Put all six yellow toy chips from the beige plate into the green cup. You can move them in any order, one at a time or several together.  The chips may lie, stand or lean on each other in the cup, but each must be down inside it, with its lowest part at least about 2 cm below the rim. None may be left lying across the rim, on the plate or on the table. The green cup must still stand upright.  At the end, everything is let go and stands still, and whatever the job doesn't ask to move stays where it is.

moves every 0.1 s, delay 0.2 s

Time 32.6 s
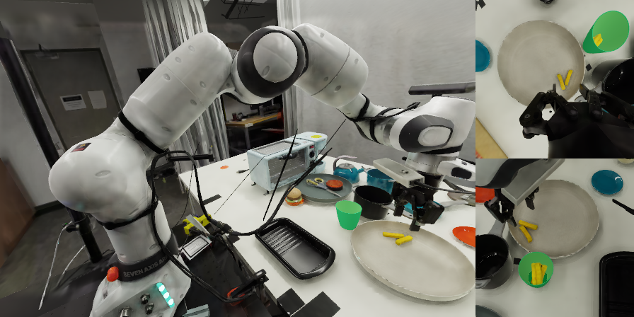C519 R609613367482598503508498600062e512495353

R499501499
hold
hold
R500500498
R500500497
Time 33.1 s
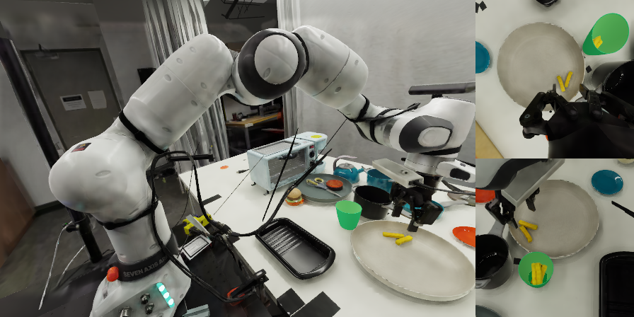C519 R608613368481598503507498600062e513496353

R500500497
R500500498
hold
hold
hold
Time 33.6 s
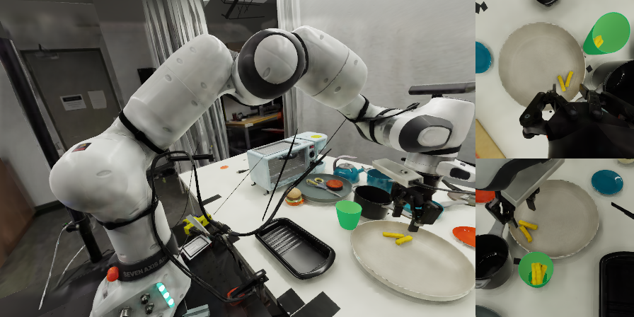C519 R608613367481598502508499600061e513496354

hold
R494507500
R489514500
R490513500
R491517500
R494517501
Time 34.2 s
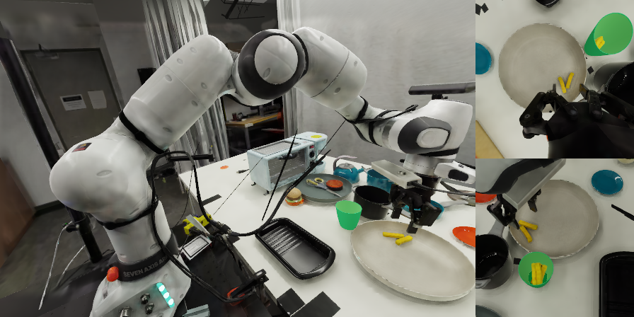C519 R606615367480598501508500600061e513496354

R495517501
R497512501
R499511501
R500510501
R500510502
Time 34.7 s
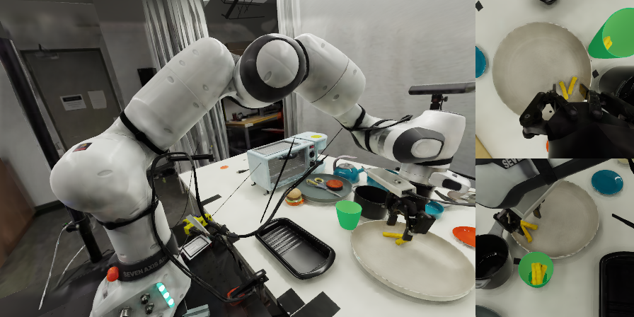C519 R604620367479598500508501600061e513498354

R501511502
R501512502
R501511503
R502508503
R503504503
